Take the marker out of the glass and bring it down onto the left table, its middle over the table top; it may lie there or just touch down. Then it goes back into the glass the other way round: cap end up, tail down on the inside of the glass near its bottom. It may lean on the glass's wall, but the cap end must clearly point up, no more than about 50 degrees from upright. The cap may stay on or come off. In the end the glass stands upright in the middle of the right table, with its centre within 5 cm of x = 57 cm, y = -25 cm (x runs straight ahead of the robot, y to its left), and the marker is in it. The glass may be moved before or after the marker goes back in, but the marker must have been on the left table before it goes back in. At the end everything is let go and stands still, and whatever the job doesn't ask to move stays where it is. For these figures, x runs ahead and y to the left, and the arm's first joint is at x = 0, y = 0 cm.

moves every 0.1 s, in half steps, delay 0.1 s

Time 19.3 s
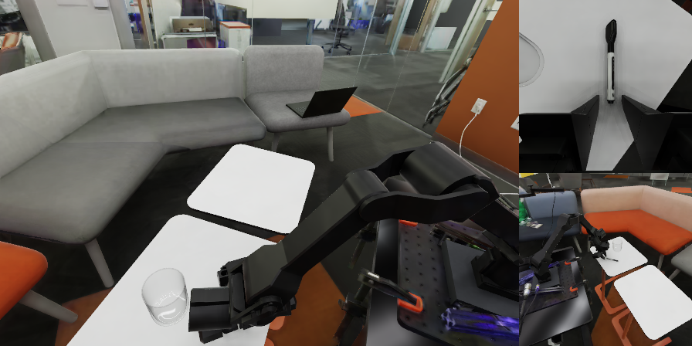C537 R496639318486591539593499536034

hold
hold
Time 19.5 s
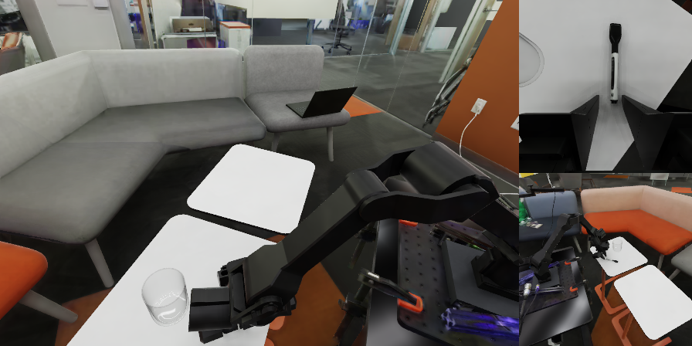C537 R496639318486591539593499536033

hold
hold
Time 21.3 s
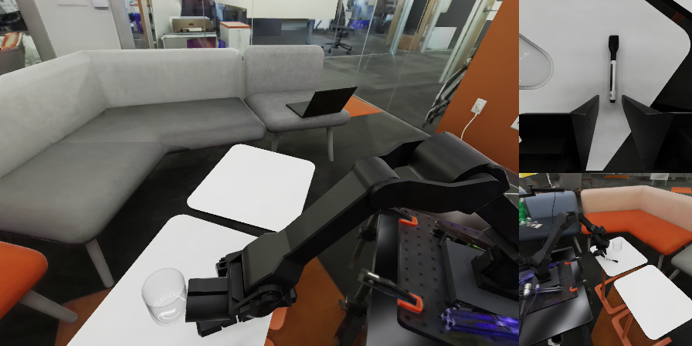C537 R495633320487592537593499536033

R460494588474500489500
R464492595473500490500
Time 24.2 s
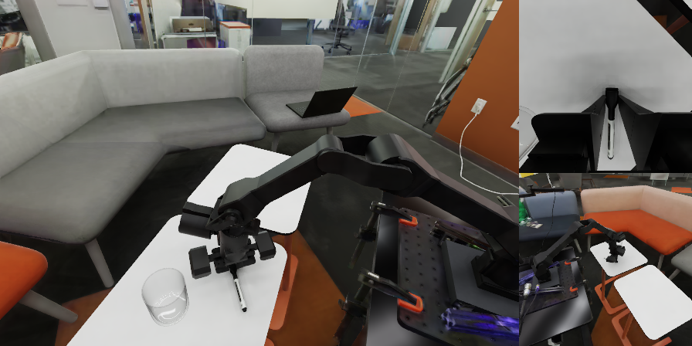C537 R489637341495599517595499533015

R500474500
R502476501
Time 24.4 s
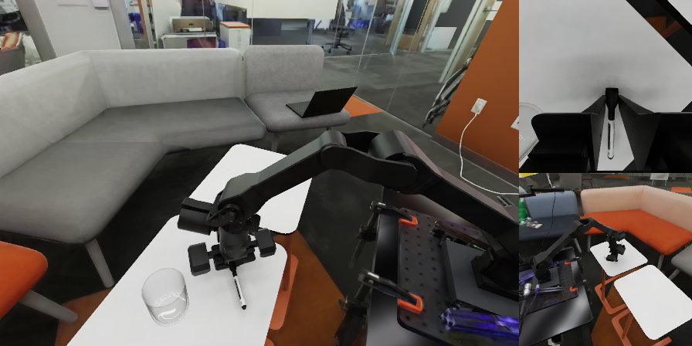C537 R489635341495599517595499533015

R501476498
R500484500
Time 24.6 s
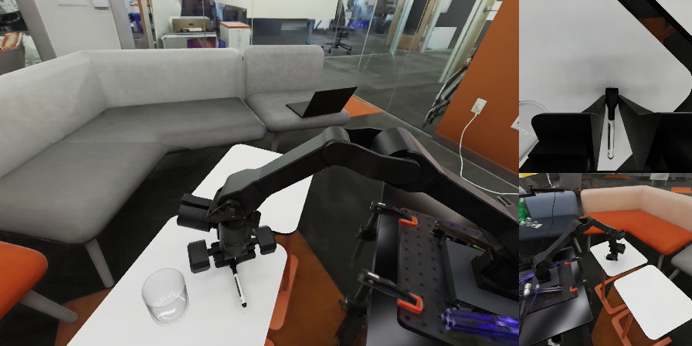C537 R489632341495599517595499533015

R500494500
hold
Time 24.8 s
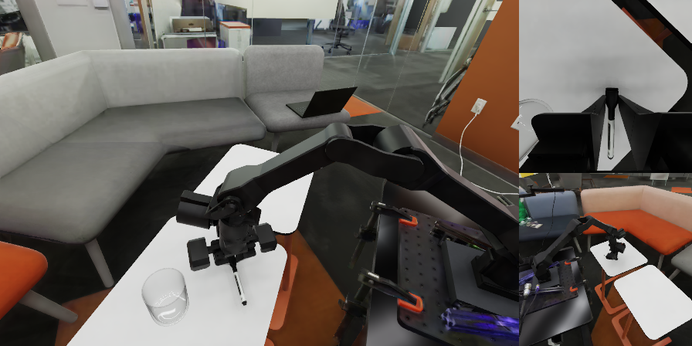C537 R489632341495599517595499533015

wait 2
R491496499501496503490
R473484495504484512490
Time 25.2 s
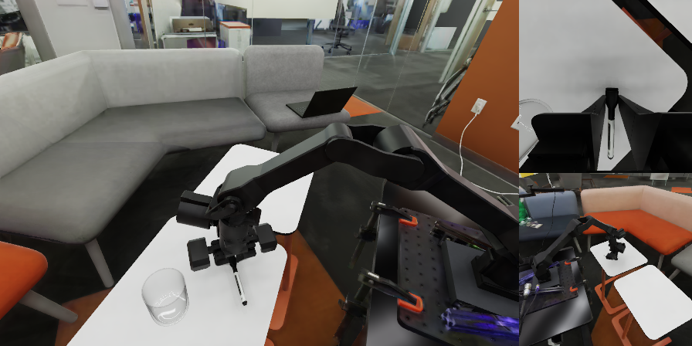C537 R489632341495598517594499533015

R446468488510470522490
R424454479517456529490
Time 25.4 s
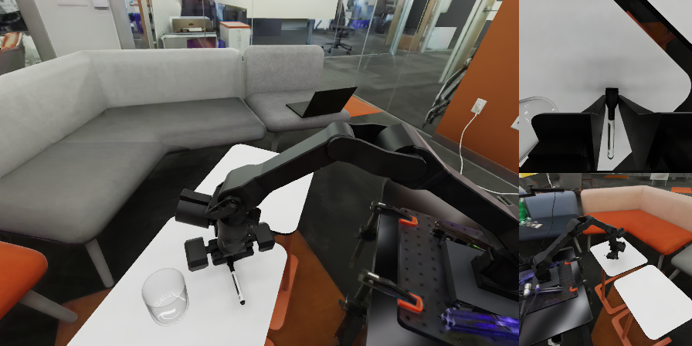C537 R484629340486597518591505542015

R409436472523446535490
R402420465530442540490
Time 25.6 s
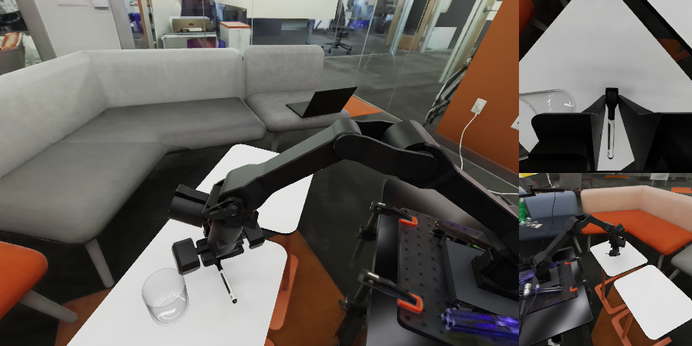C537 R475623338471593521580512558015

R402404460536442541490
R408392455539444543490
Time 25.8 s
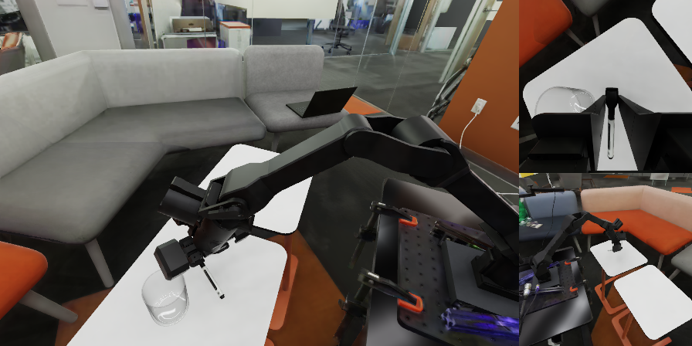C537 R465614334453585524564514575015

R421390453540450541490
R434390454540458539490
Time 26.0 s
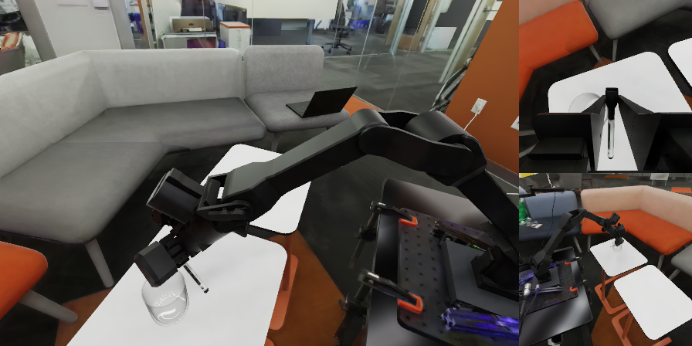C537 R456603329437574524547512588015

R451402458537466532490
R466424467527476524490
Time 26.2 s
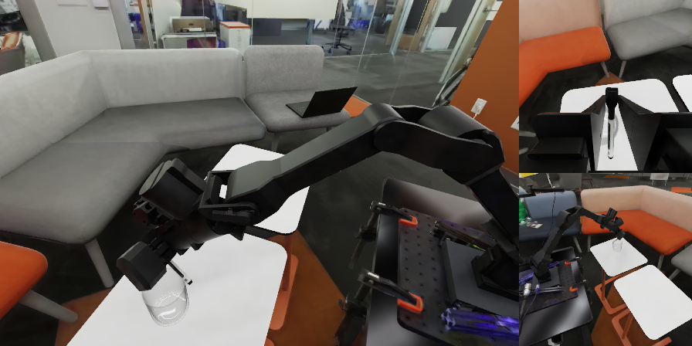C537 R450593325426562524534505594015

R482452479517486515490
R494482491507494504490
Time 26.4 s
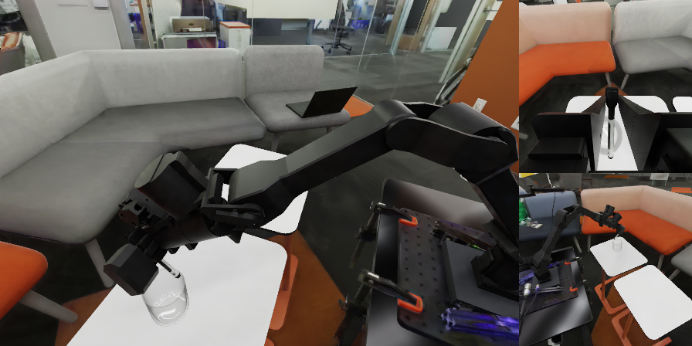C537 R448588322421556523528501596015

hold
hold
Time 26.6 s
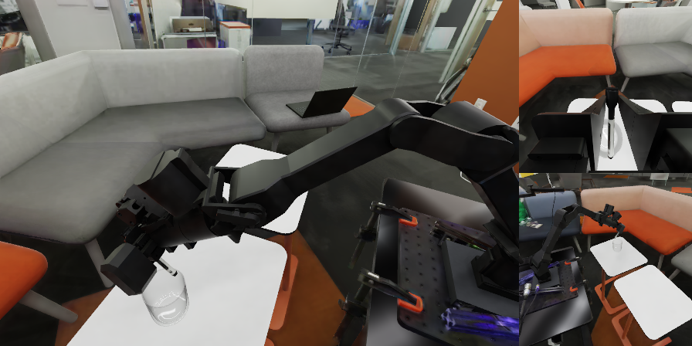C537 R448587322421556523528500596015

hold
hold
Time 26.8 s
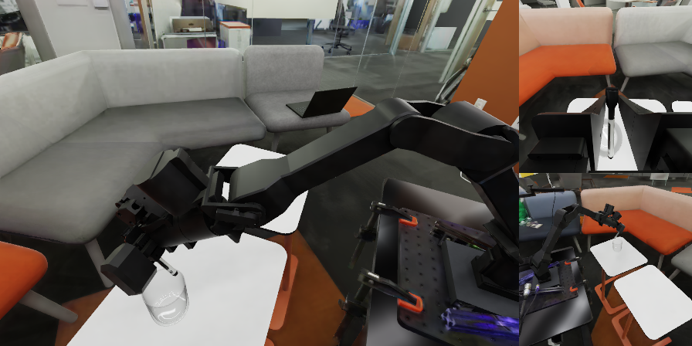C537 R448587322421556523528500596015

R496512500501500503490
R493522500
R493528500502500504490
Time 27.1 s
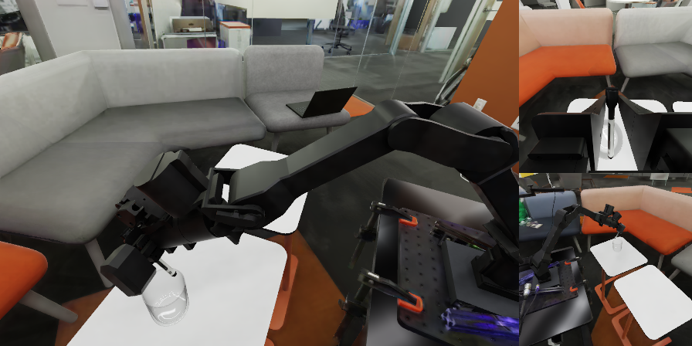C537 R447589322420555523528500596015

R492528497502500504490
R490528501501500506490
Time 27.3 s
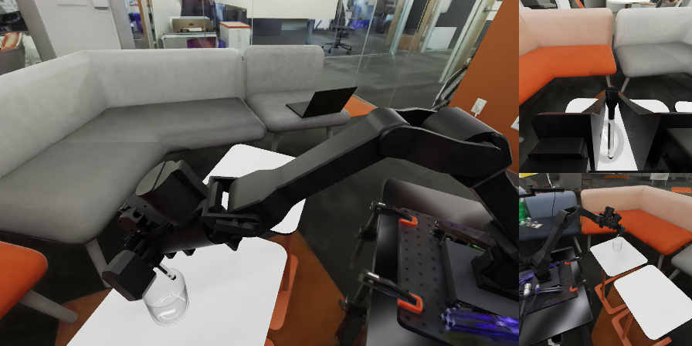C537 R446592322419554524528500596015

R490528501
R493528500501500503490
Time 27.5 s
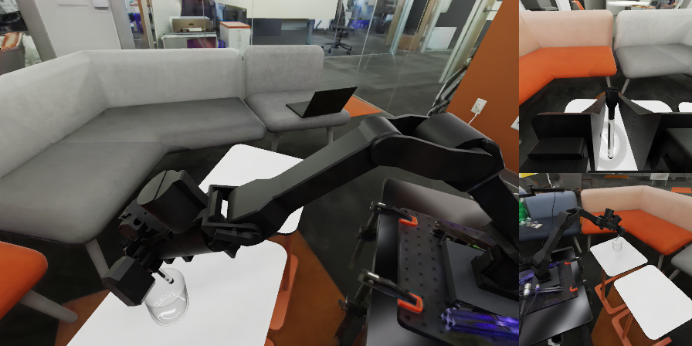C537 R445595322418552523528500596015

R491526499501500506490
R493528500
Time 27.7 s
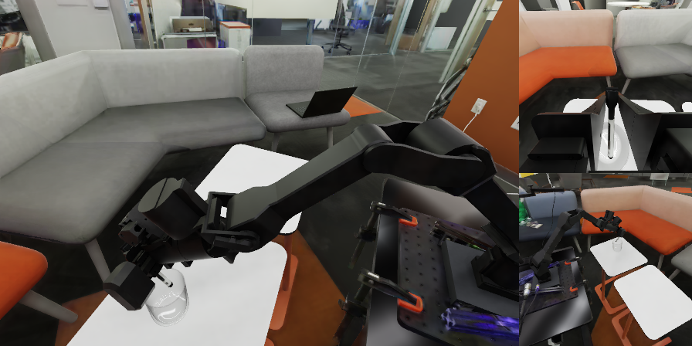C537 R444598322417551524528500596015

R494528501502502504490
R498528499501500506490
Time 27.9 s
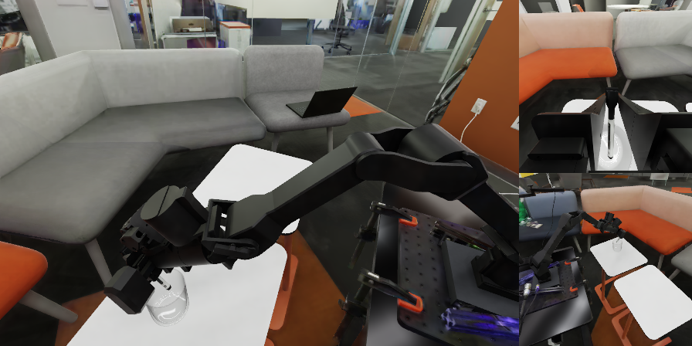C537 R444601322417550524528500596015

R501528498501500506490
R506526499501500506490
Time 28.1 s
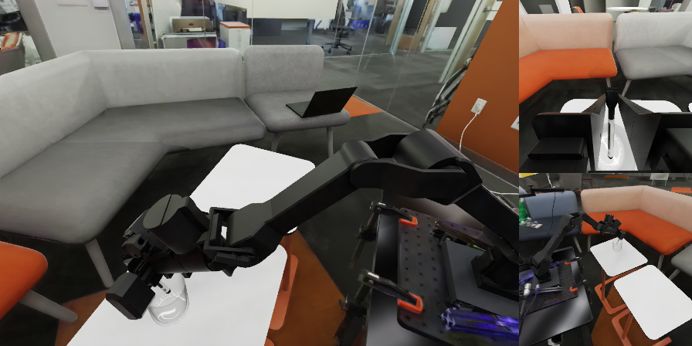C537 R444603322416548524528500596015

R508526498501500506490
R511526497503500507490
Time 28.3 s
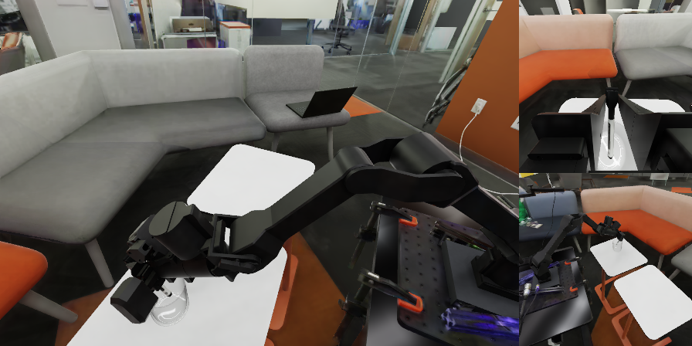C537 R445606322415546524528500596015

R513526498501502506490
R509518501
